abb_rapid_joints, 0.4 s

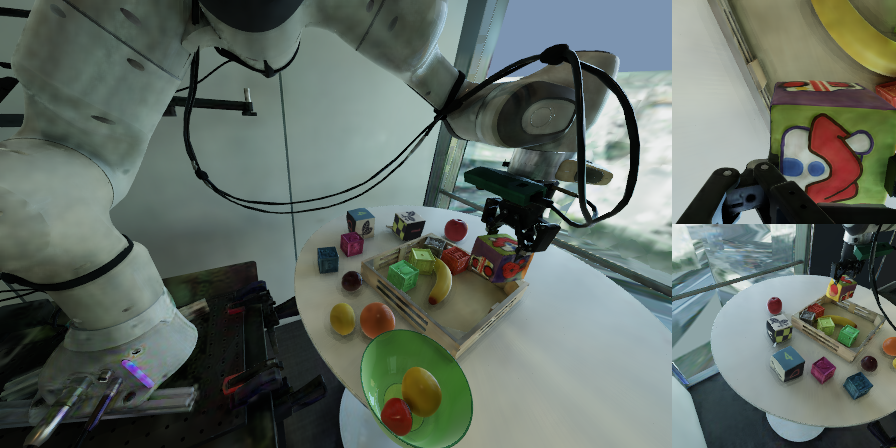R joints 1 39 -15 -80 11 119 -3, 722 -127 151, 2 -1 -100, 19 98 0, 69. Camera 226 -364 427, 33 81 -48, 93 -36 2
MoveAbsJ [1.1,39.5,-14.8,-80.2,10.5,119.5,-2.8], vmax, fine, tool0;
g_MoveTo 68.7;

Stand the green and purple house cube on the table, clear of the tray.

MoveAbsJ [-5.4,41.3,-14.8,-75.3,10.8,115.2,-10.7], vmax, fine, tool0;
g_MoveTo 28.4;
